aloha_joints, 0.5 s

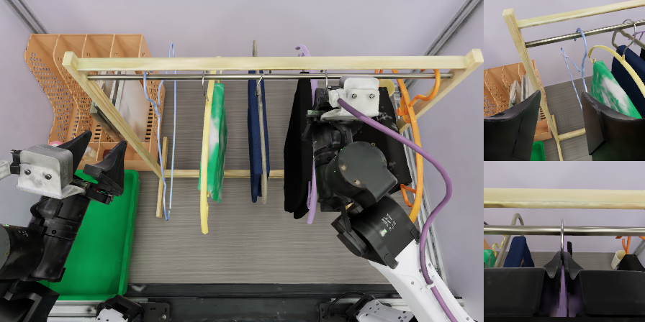R joints 39 85 106 -18 40 -3, 388 -131 517, 100 0 5, 0 -100 1, 4. L joints -24 61 98 -32 -10 7, 287 217 539, 97 -25 6, -24 -97 -10, 49. Camera 85 3 970, 37 0 -93, 0 -100 0
[-0.419, 1.072, 1.705, -0.565, -0.171, 0.122, 0.55, 0.683, 1.484, 1.858, -0.311, 0.690, -0.057, 0.04]

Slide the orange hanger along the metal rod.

[-0.419, 1.072, 1.705, -0.565, -0.171, 0.122, 0.56, 0.684, 1.488, 1.861, -0.312, 0.700, -0.057, 0.33]
